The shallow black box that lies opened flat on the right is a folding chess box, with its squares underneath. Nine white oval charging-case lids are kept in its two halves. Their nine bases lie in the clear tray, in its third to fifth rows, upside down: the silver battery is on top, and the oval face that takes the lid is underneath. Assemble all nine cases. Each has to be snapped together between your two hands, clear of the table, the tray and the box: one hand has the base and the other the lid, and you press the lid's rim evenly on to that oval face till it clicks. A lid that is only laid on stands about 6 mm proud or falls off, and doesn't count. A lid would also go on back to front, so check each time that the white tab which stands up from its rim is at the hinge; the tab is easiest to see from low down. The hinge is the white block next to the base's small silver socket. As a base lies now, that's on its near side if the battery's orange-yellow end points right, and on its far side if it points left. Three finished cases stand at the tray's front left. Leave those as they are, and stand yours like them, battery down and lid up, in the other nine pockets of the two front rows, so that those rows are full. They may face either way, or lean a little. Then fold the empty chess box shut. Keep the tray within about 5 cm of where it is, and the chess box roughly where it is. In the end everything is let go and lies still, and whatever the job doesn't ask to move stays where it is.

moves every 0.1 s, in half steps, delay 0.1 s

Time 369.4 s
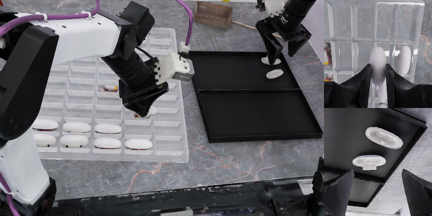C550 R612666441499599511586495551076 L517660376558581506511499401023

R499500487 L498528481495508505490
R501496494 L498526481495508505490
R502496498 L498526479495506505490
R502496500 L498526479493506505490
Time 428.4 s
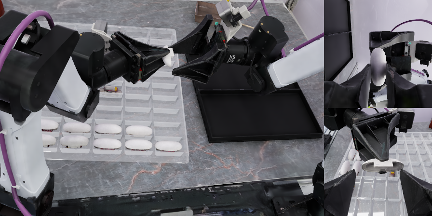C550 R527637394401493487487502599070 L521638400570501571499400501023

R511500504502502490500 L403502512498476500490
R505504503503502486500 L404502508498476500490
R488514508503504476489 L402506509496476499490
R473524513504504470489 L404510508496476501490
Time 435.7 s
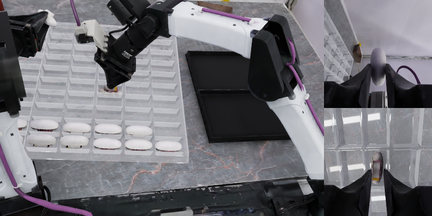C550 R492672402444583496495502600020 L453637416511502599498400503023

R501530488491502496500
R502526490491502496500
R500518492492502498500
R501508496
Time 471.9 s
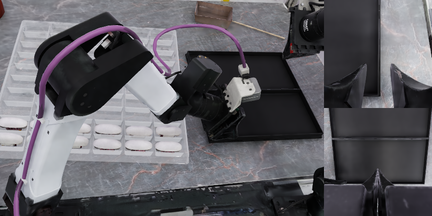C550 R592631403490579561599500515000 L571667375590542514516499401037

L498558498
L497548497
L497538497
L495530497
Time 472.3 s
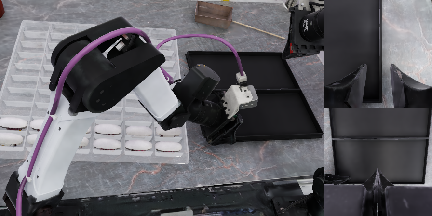C550 R592631403490579561599500515000 L572674376589543513516498401037

L491524494
L490520492498500502462
L490516492498500502462
L488518491497500503474
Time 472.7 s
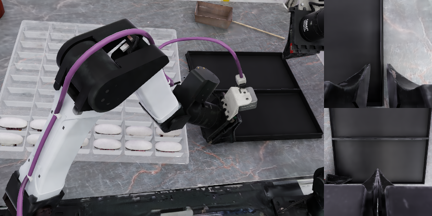C550 R592631403490579561599500515000 L573675376590541514515499401015

L487520493
L487518493
L489518494
L489504496487498503497
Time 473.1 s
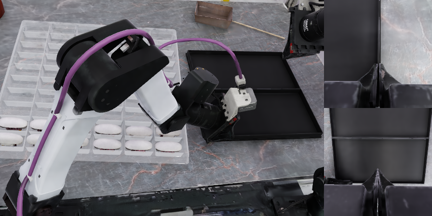C550 R592631403490579561599500515000 L573675376590541514515500401003

R502502500 L491490496477500503497
L490470500461500500497
L492448500445500498497
R502502502 L491430504433500496497
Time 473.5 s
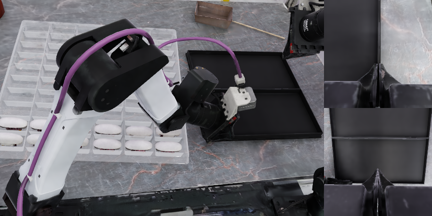C550 R592631403490579561599500515000 L573675376590541512515496401004

L490414508430500493497
R502504502 L488406516428500491496
L488406520428500491496
R500504502 L488406526430498491496
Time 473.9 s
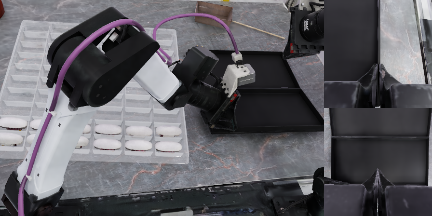C550 R592631403490579561599500515000 L573668378592540502514472405004

R500504502 L487408530430498491496
R502504502 L486416538432500491496
R502504502 L487422542432500491496
R502506502 L486430546432502491496
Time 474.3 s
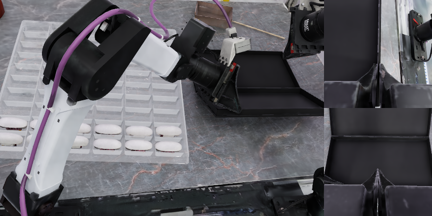C550 R592631403490579561599500515000 L572656383594534490513442419004

R500506502 L485436548434500494497
R502506502 L483442552434500494497
R502508502 L482446555434500494497
R502508500 L481452559432500493497
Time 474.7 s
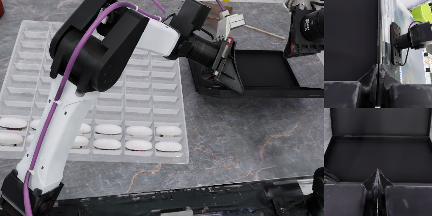C550 R592631404490578562599500516000 L571648391595525482509422438004

R502508500 L480456563432500493497
R502510500 L480464565434502494497
R502510500 L479470569434502494497
R502510498 L478476571434502494497
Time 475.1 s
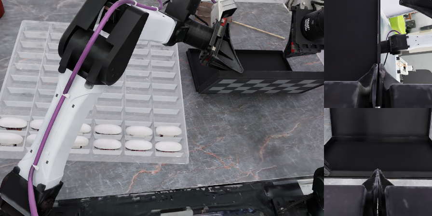C550 R593631404490578562599500516000 L570642400596515476505407463004

R502508500 L480482571436502494497
R500520508 L481490570438500495497
R499528516 L482496564444500496497
R497536522 L482500553451500498497
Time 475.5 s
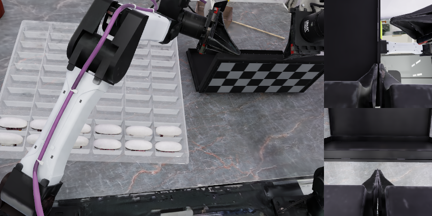C550 R593632404490578561599500515000 L569639409596505474502401487004

R496526520 L486502538466500499497
R496522520 L488504526473502500497
R496518520 L489506520479502502497
R496520518 L488506520481502502497
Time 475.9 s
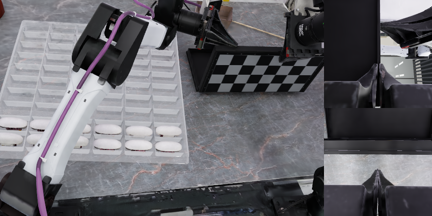C550 R593637406490578561599500515000 L568639416597498474499400503004

R496522518 L488508516481502502497
R497520516 L490508516483502502497
R497518516 L490508516483502502497
R497518516 L490508516485502503496
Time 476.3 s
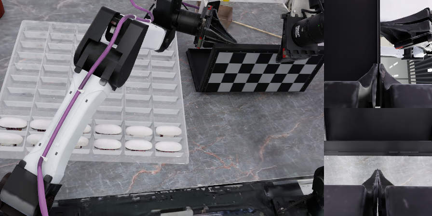C550 R592639409490578562599500516000 L567639417597496474498400508004

R497516512 L491508512487502503497
R498512508 L492508509489502504497
R499508504 L492508507491502504497
R500506502 L492508507493502505497
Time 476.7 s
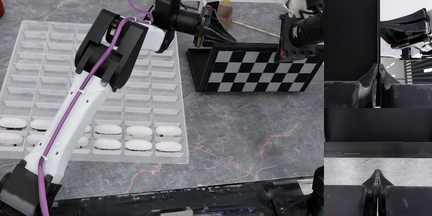C550 R592641410490578562599500516000 L567639418597495475498401511004

R500506502 L492508507493502505497
R500506500 L492508507493502505497
R500506500 L493508505493502505497
L493506503495502503497
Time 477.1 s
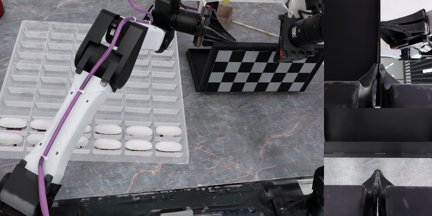C550 R592641410490578561599500516000 L567639419597495475498401513004

L494506501
L494506501
L494506499
L494506499
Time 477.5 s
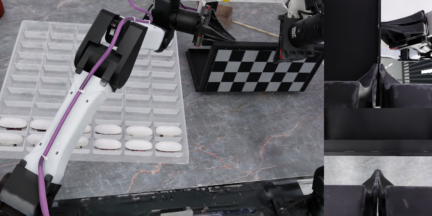C550 R592641410490578561599500516000 L567639419597495475499401514004

L497506497
L498506498
L499506496
L498506498
L498506498500502500517
L498504498500502500517
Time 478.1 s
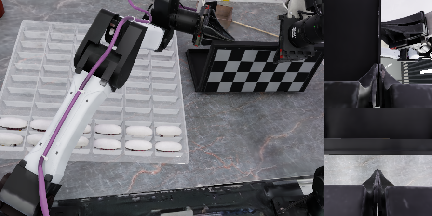C550 R592641410490578561599500516000 L566639419597495475499401515004

L498504498500502500515
L503490503
L503488503505496497500
L503490503505496497500
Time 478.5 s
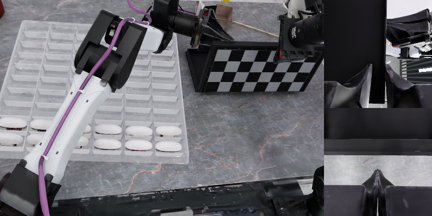C550 R592641410490578561599500516000 L566641419596496472501401517021

L503490503505496497500
R500502508 L503496513507486506540
R498506518 L501502523511474517540
R496508526 L500500531513462525540
R494506529 L500470537520454529528
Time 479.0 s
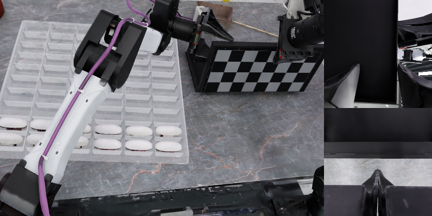C550 R592643411491579560599500515000 L565646420597500476505402519061

R493498533 L503466535524452532524
R492492537508500502500 L503468535525452534513
R492488539508500502500 L501470533525452534500
R491486541508498502500 L501468533525452534500
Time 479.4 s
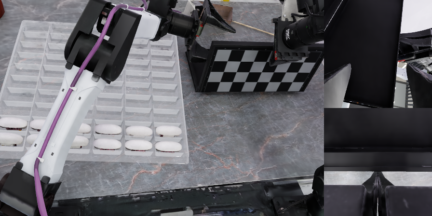C550 R592647414491581558599500515000 L565647425599516496517403516087

R491480541510498502500 L503462531525454534500
R491474543512500503500 L503456533527454535500
R489468541513500505500 L508452530527456535500
R490468539511500504500 L513452523527456535500
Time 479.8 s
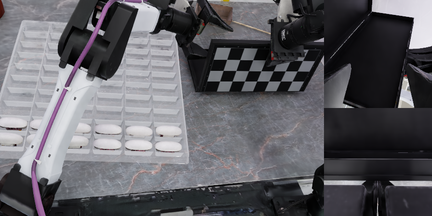C550 R592650416492582557599499516000 L563650430594532515529406517087

R490468537511500504500 L514452521527456535500
R490468535512500503500 L510454521527456535500
R491470533512500503500 L503454525527454535500
R491470533512500503500 L496452528528454533500
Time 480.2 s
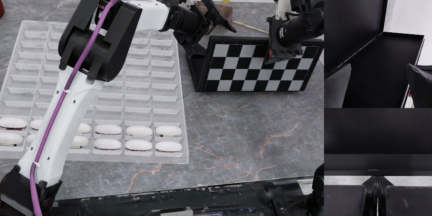C550 R591650419492581557599499515000 L564652433580548536545412518087

R491470533510500502500 L491452531528454533500
R490470535510500502500 L489450530528454533500
R490474547510500502500 L492458535524466524500
R488480555512500503500 L502464537521480515500
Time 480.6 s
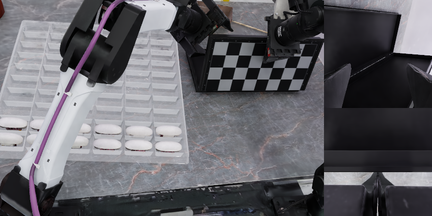C550 R591651420492581557599499515000 L562654437564557552554419523087

R488488567512500503500 L510476541517492506500
R486494575511500504500 L514494548516498501500
R485494581513500505500 L513516546512500501500
R483490578513500505500 L507528544510500500500
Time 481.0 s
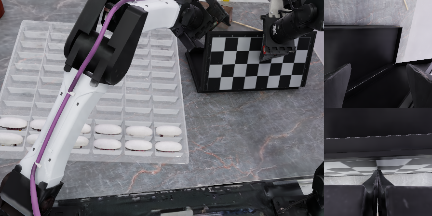C550 R590654426492582556599499515000 L560655445555558561557421523087

R486476556516498503500 L510526529508502500500
R489460532516498503500 L513520517508506500500
R493438505516500503517 L507502508511506498500
R497422485513500505517 L498486508513506497500
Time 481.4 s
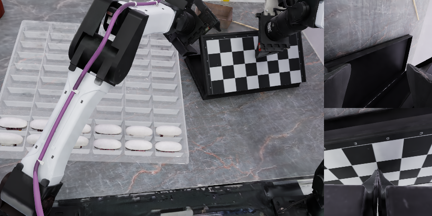C550 R589657431492582557599499516000 L557664449552560561558423526087

R499406467511500504534 L480472508515504495500
R505400450510500502520 L467470503513504495500
R504410444506500501531 L449466497513502497500
R504422444502500500519 L441456491511502498500
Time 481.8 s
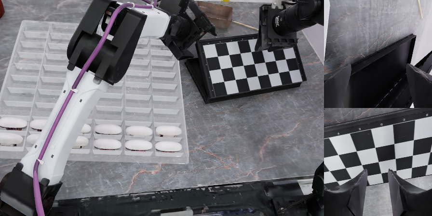C550 R590647428491579561599500516037 L555668449556558559557421523086

R500440453500500500530 L432444485510498502500
R498452461498502500519 L426434484508496502500
R495458474500502500531 L432424483507494504500
R496460483504502501519 L443418488507494504500
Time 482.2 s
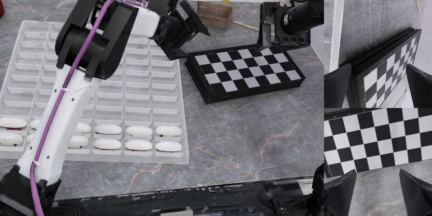C550 R591643422491580559599499516072 L548665445559556558556420521086

R496458491506502501513 L459418489509494504500
R495456495507502504500 L474418488509496504500
R495456495507502504500 L486418489512498503500
R495458497508502502500 L491412494515498499500
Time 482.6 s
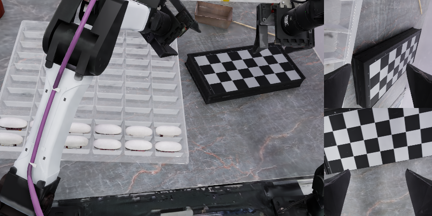C550 R591643421491581558599499517087 L542663443556560557558422525086

R495460497508502502500 L492412498516498499500
R496472499506502501500 L492412498517498498500
R500490498 L492412500516498499500
R502506498 L492412500517498498500
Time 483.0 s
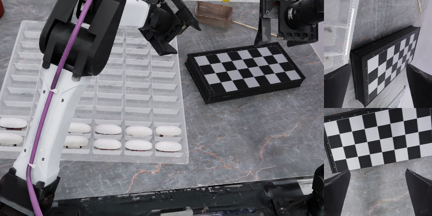C550 R590637420490578562599500516087 L541660442556560557558422525086

R502508500 L494414501517498498500
R502508502 L495418503517498498500
R500508502 L497422503517498498500
R500506502 L499424504517498498500
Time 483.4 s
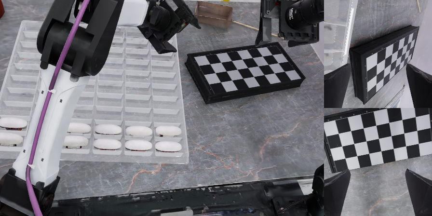C550 R591637420491578562599500515087 L540659442556561557558423525086

R500506502 L499424506519498498500
R500506502 L499422506519498498500
R500506502 L499426506517498498500
R500506502 L501442504515498497500
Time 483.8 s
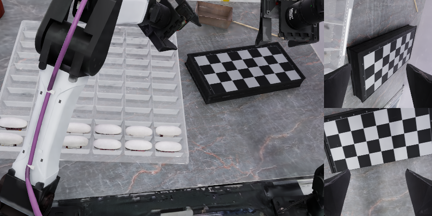C550 R591637420491578562599500515087 L540654442556559558558422523086

R500506502 L501470504508498500500
R500504502 L503498503
L503514503
L503514503
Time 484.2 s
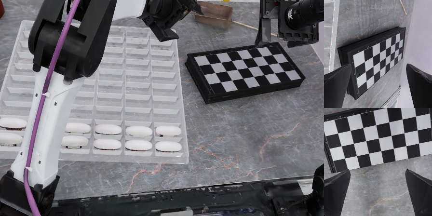C550 R591637420491579561599500515087 L540647442556555562557420520086

L502514502
L502514502
L502512502
L502512502
L502514500
L502512500
L502512500
L502512500
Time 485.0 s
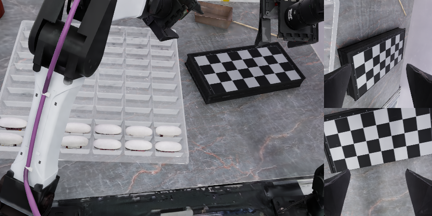C550 R591637420491579561599500515087 L540647443555555563557420519086

L500510500
hold
hold
hold
